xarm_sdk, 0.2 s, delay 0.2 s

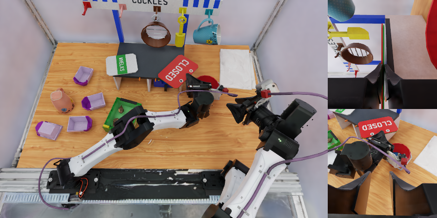R 221 -288 261, 82 53 -21, 54 -84 0, 33. L 422 -162 134, 100 3 -1, -1 -2 -100, 5. Camera -112 -39 855, 46 -1 -89, 0 -100 2
right.set_servo_cartesian([220.5, -288.2, 261.3, -179.9, -78.0, 32.6])
right.set_gripper_position(331)
left.set_servo_cartesian([421.9, -162.0, 134.3, -90.6, -0.9, -88.1])
left.set_gripper_position(49)

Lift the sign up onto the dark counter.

right.set_servo_cartesian([220.5, -288.2, 261.3, -179.9, -77.9, 32.6])
right.set_gripper_position(338)
left.set_servo_cartesian([423.3, -161.2, 136.5, -90.7, -1.0, -88.2])
left.set_gripper_position(0)
